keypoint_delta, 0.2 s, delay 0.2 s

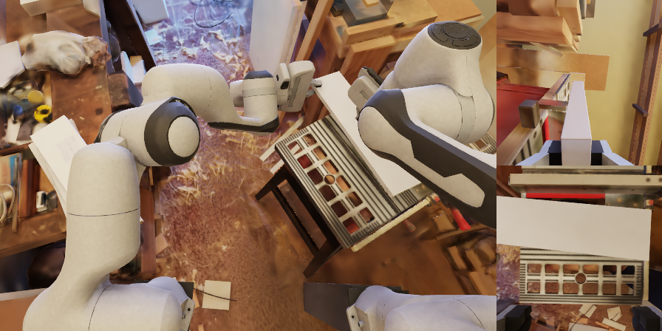R 288 586 318, 1 100 -1, 52 -1 -86, 77. L 222 773 582, 98 8 16, 6 -99 10, 15. Camera 852, 0 93 37, 100 0 0

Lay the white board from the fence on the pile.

R500500500498500504502500496 L502500504498513502500483505
